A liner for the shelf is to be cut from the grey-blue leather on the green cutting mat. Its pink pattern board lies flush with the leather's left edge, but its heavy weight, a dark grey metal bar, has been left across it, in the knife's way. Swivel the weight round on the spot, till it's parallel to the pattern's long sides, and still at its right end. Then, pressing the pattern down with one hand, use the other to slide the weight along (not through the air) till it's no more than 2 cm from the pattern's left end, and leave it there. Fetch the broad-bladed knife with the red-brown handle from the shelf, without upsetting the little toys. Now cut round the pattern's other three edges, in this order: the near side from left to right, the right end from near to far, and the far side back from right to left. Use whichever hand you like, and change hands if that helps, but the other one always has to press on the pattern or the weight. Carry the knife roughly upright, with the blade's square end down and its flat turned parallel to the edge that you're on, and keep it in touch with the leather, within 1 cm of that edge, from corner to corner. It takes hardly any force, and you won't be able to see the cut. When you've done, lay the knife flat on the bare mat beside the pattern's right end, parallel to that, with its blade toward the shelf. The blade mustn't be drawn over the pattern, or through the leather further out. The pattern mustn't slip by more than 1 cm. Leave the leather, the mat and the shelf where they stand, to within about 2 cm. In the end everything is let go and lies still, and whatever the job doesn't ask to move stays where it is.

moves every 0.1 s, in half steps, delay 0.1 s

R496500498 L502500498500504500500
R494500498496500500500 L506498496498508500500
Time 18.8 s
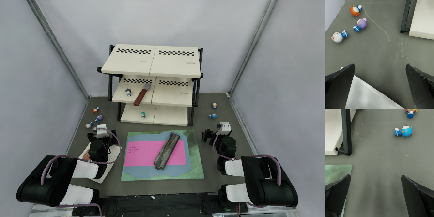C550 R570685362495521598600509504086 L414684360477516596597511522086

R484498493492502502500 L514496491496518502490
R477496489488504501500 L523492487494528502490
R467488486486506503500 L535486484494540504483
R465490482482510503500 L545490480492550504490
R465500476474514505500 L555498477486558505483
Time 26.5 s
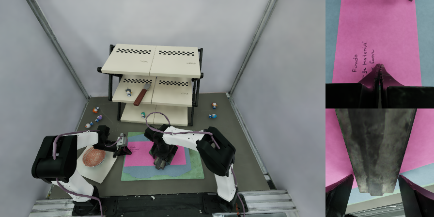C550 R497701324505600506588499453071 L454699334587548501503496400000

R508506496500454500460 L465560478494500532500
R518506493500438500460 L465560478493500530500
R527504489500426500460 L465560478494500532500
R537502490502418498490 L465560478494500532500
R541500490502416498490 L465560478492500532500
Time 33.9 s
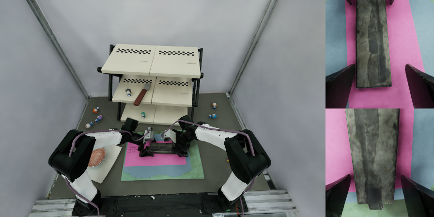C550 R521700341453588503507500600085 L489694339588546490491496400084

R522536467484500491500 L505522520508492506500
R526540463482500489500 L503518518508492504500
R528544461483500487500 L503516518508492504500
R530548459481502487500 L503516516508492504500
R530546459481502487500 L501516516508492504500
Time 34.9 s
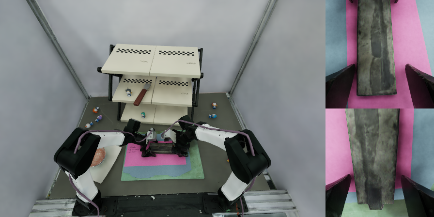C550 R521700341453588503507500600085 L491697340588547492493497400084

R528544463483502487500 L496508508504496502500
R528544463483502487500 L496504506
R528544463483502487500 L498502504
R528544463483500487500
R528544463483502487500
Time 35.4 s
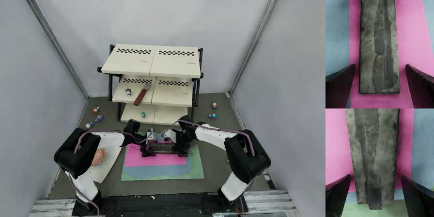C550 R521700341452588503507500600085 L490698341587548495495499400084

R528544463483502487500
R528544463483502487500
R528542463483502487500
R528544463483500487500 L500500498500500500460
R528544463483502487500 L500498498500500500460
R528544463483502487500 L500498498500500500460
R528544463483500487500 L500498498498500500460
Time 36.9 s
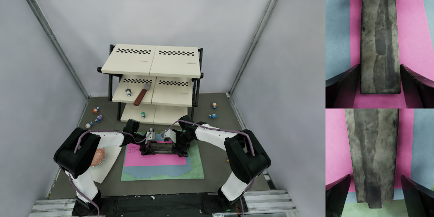C550 R521700341452588503507500600085 L489698342588548494494499400065

R528544463483502487500 L416500494500494504490
R528544463483500487500 L412500490500492504490
R528544463483502487500 L408498488500492506490
R528544463483502487500 L409498486500494506490
R528544463483500487500 L411498484502494506490
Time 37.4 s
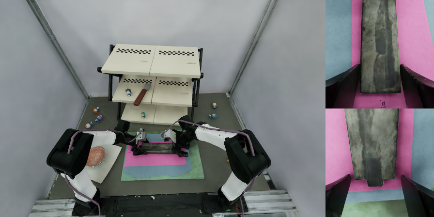C550 R521700341452588503507500600085 L477698342589546496496499400065

R528542463483502487500 L413498482502494506490
R528544463483502487500 L417498478502494506490
R530544463483502487500 L423498478502496506490
R528544463483502487500 L437496479500498506490
R528542463483502487500 L445498479500498508490
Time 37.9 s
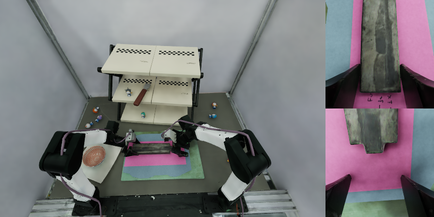C550 R521700341452588503507500600085 L464698341589545500500499400065

R528544463483500487500 L453496482500498508490
R528544463483500487500 L457496484500498508490
R528544463483502487500 L459496486500498508490
R530544463483502487500 L461496486500500508490
R530544463483502487500 L469496488500500508490
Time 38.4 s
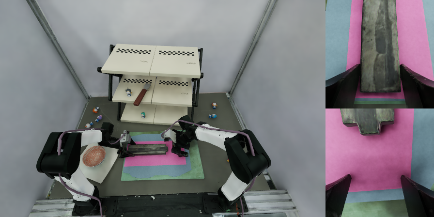C550 R521700341452588503507500600085 L459698339589545501501499400065

R528544463483502487500 L468496490500500508490
R528544463483500487500 L468496492500500508490
R528544463483500487500 L470496493500500508490
R528542463483502487500 L474496495500500508490
R530544463483502487500 L480496497500500508490
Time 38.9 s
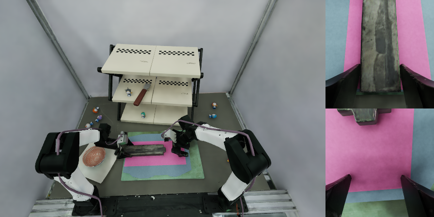C550 R521700341452588503507500600085 L455698338589545501502499400065

R530544463483502487500 L484496497500500506490
R528544463483500487500 L486496497500500506490
R528542463483500487500 L486496497500500506490
R528544463483502487500 L486496497500500506490
R530544463483502487500 L486496497500500506490
R528544463483502487500 L486496497500500506490
R523534469484500489500 L492498500500500504521
R519524475488500491500 L500500500500500500521
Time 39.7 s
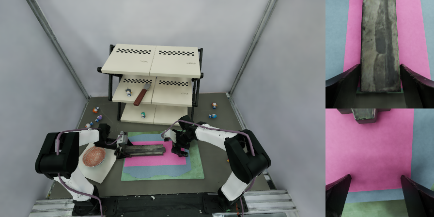C550 R521700341452588503507500600085 L455698338589545501502499400065

R513498483492500494500 L500492500500500500520
R506472490496500498500 L502484500
R504470492 L502482498
R494440500502506502500 L500462500
R481412513510512508500 L500440500498498500500
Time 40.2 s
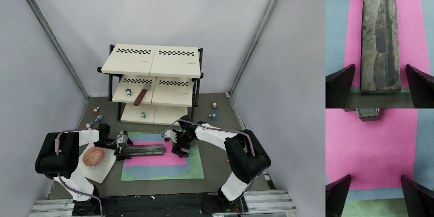C550 R522700339454589501507503600085 L454698338589546501502499400084

R461396530521524515500 L500432502492494500494
R446390541529534519500 L502434504484490499494
R434404541531540523500 L502456500470482499485
R428414547535546526500 L502474498458478500489
R425416557537550528496 L502482498454474500483
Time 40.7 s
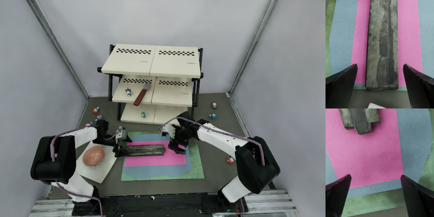C550 R517688342451586514521495598085 L454691339589546503508492401073

R427414561539552530500 L502484504452472500490
R427414561541554532495 L500488506452470500483
R429412561541556532500 L500490510454470500489
R429408561542556534500 L501492514454470502483
R431402563542556534500 L501494516454470502490
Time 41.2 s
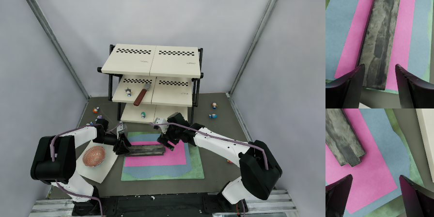C550 R505680347450576541546483587080 L455690338589546504523463410049

R431398567544558536500 L501496518454470502483
R431394569544558536500 L499498518454470502489
R427392571546558538495 L499498516456470502483
R429392569546558538495 L499498518456470502490
R433392567546558538494 L501496518456470502483
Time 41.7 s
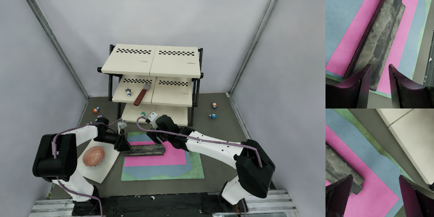C550 R494672353456563564567475570079 L455690339588547506536442427029

R435390565546560538500 L501496518456470502489
R437388563546560540500 L501498518458472502487
R439386559544560540500 L499500520460472500494
R443388555544560540500 L499510520468476500489
R447388552544560540500 L501520518474482501495
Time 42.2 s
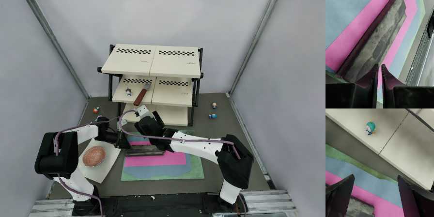C550 R480662362473541587587472540074 L456691339587549507547424456003

R450390548544558540495 L495532516486488505500
R454394544542558538495 L491542514494492508500
R473412531533544532500 L492532510500496508500
R477416525531542531500 L488532505503498512500
R483422517529538529500 L486532503503498514500
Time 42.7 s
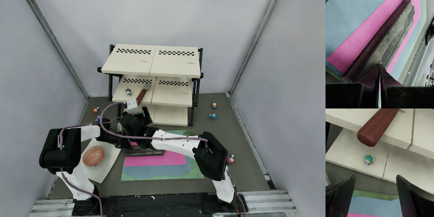C550 R469651370493520598597479511069 L456695341586551508551420467000

R475420519529538529500 L484538501503500518500
R482436509523528525500 L482538501505500518500
R488444505519526519500 L480544501505500520500
R494448504515522517500 L478548501505500522500
R490444506517522517500 L478552501505502524500
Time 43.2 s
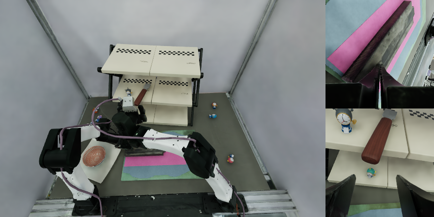C550 R465646374508510599599488494069 L456695341586551508551420468000

R488450501515518515500 L476556501507502526500
R490454498513516513500 L474558501507502528500
R492460496512512511500 L472560501507502528500
R492458496512512511500 L470564501507502530500
R492456498511514513500 L468568500506502532500
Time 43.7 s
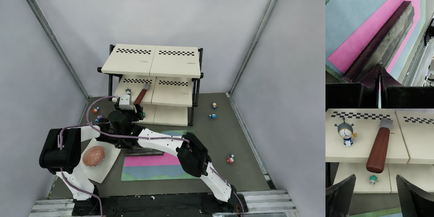C550 R463642376515504599599493485069 L456695341586551508551420469000

R492460496509512512500 L468568500506502532500
R494466494508508510500 L468568500506502532500
R498470490506504506500 L468568500506502532500
R498470490504502506500 L468568500506502532500
R498472490504502506500 L468568500506502532500
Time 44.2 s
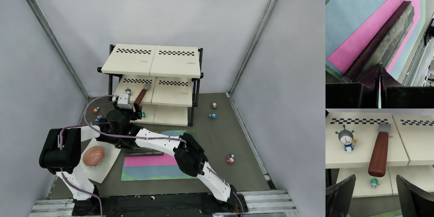C550 R462641377519502598598495481069 L456695341586551508551420469000

R498474490504502508500 L468568500506502532500
R498476492504502506500 L468568500506502532500
R498482494 L468568500506500532500
R500486498 L468568500506502532500
R502492500 L468568500506502532500
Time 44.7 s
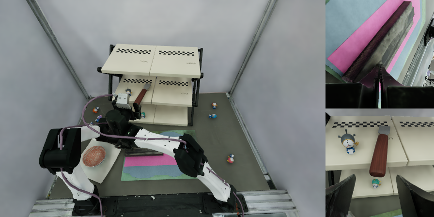C550 R461638376520501598598498480069 L456695341586551508551420469000

L468568500506502532500
L468568500506502532500
L468568500506502532500
R506500510500502500495 L468568500506502532500
R507502520500504500495 L468568500506502532500
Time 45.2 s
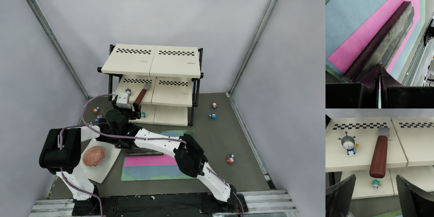C550 R461637375521500598598498479069 L456695341586551508551420469000

R516504541500508502492 L468568500506502532500
R525508563500512502495 L468568500506502532500
R531520574500514498492 L468568500506502532500
R534530578498516496495 L468568500506502532500
R531532568496512494500 L468568500506502532500
